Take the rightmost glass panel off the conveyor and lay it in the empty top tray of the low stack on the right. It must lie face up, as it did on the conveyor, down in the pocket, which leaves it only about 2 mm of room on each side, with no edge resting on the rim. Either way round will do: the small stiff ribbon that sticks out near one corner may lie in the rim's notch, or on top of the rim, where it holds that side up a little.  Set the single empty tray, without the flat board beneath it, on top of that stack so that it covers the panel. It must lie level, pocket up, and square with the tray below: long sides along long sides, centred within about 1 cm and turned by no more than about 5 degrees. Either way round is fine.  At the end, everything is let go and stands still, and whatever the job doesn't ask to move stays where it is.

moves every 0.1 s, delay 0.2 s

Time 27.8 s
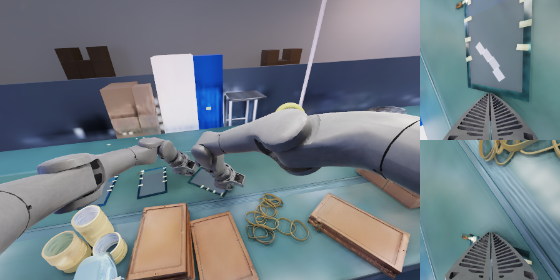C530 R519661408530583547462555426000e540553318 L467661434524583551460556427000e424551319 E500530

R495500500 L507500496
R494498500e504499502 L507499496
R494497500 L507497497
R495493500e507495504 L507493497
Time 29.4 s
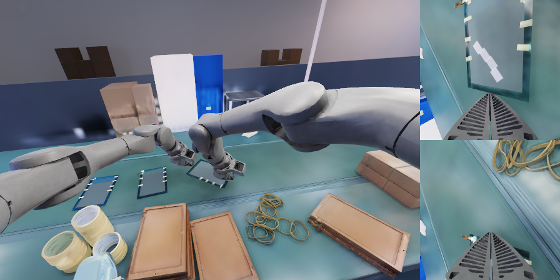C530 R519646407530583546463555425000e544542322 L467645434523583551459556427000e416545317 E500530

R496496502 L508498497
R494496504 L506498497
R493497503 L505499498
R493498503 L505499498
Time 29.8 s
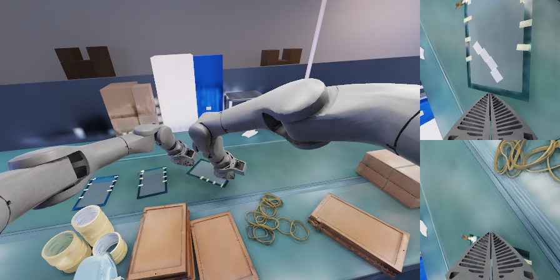C530 R520646407531583546463555425000e544541323 L467645434524583550459555427000e416545317 E500530

R494498503 L505499498
R494498503 L505499498
R494498504 L505499498
R494497504 L505499498
R494497504 L505499498
R494497504 L505499498
R494498504 L505499498
R494498503 L505499498
R494498503 L505499498 B502497499
R494497504 L505499498 B502492499
R494497504 L505499498 B501487499
R494497504 L505499498 B501483499
R494497504 L505499498 B501480499
R494498504 L505499498 B500479499
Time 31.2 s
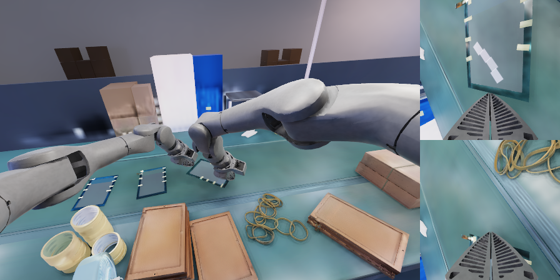C530 R521646407531583546463555425000e545541323 L468645434524583550459555427000e417545317 E500530

R494498504 L505499498 B500478499
R494498503 L505499498 B499478500
R493498503 L505499498 B499477500
R494498504 L505499498 B498477499
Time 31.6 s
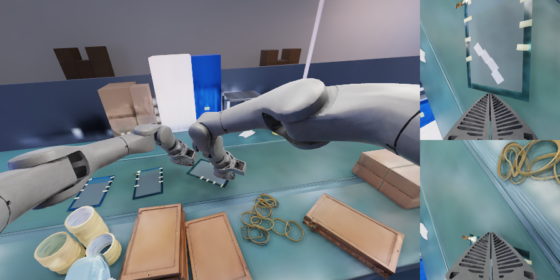C531 R525645404531583546463555425000e549540320 L472644431524583550460555427000e421544314 E500530

R494498504 L505499498 B498477499
R494498503 L505499498 B498477499
R493498503 L505499498 B498478499
R494498504 L505499498 B498478499
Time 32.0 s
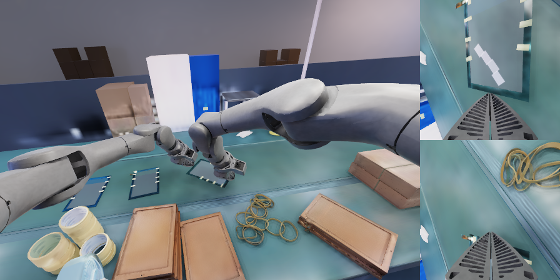C530 R525644405531583545462555426000e548539320 L472643433524583550459555428000e420543316 E500530

R494497504 L505499498 B498478499
R494498503 L505499498 B498478499
R494498503 L505499498 B498478499
R494497504 L505499498 B498478499
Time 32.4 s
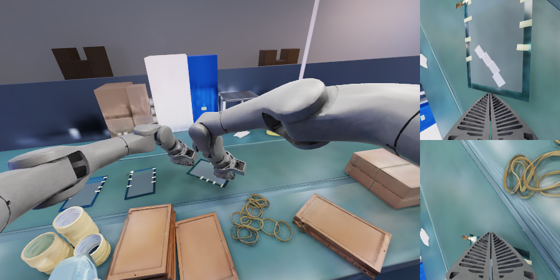C530 R522644406531583546462555425000e546539321 L470643433524583550459555428000e418543316 E500530

R494497504 L505499498 B498477499
R494497504 L505499498 B498477499
R494497504 L505499498 B498477499
R494498504 L505499498 B498477499
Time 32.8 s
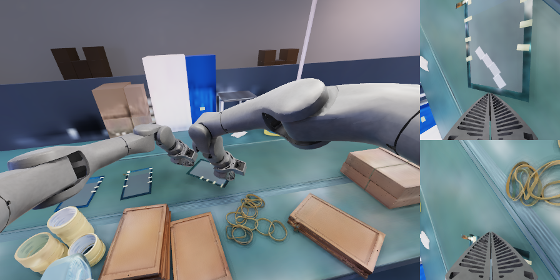C530 R522643405531583546462555425000e546538321 L470642433524583550459555428000e417542316 E500530

R494498504 L505499498 B498478499
R494498503 L505499498 B499478499
R493498503 L505499498 B499478500
R494498504 L505499498 B499478500
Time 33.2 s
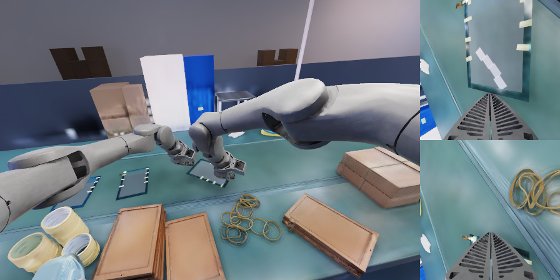C530 R524642405531583546462555425000e548537321 L471641433524583550459555428000e419541316 E500530

R494498504 L505499498 B498478499
R493498503 L505499498 B498477499
R493498503 L505499498 B498477499
R494498503 L505499498 B498477499
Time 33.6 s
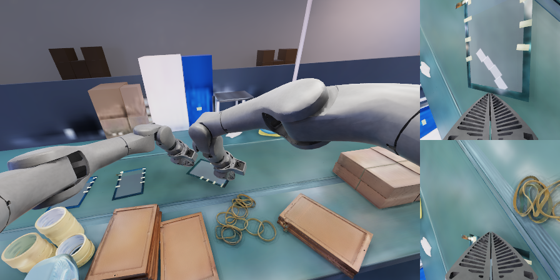C530 R523643407531583546462555425000e547538323 L471642434524583550459555428000e419542317 E500530

R494498503 L505499498 B498477499
R494498504 L505499498 B498478499
R494497504 L505499498 B498478499
R494497504 L505499498 B498478499
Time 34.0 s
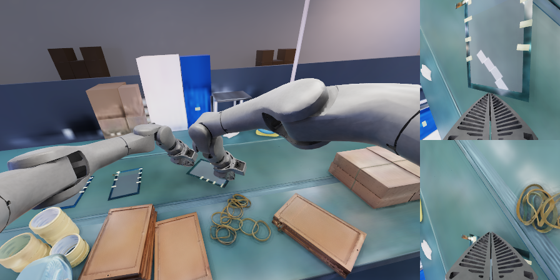C530 R522644406531583546463555425000e546539322 L470643433524583550459556427000e418543316 E500530

R494498503 L505499498 B498478499
R493498503 L505499498 B498478499
R494497504 L505499498 B498477499
R494497504 L505499498 B498477499
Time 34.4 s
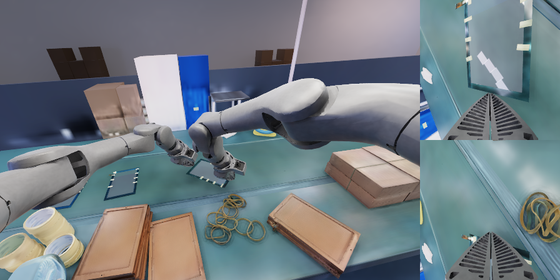C530 R525642407531583546464555425000e550537323 L472641433523583551460556427000e421541316 E500530

R493498503 L505499498 B498477499
R493498503 L505499498 B498477499
R494498504 L505499498 B498478500
R494498504 L505499498 B498478499
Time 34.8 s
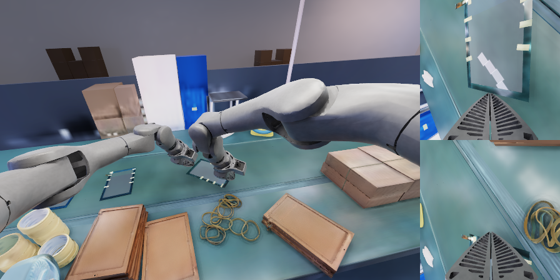C530 R524645404532583545462555426000e547540320 L472644432524583550458556428000e419544316 E500530

R493498503 L505499498 B498478499
R493498503 L505499498 B499478499
R494498503 L505499498 B499478499
R493498503 L505499498 B499477499
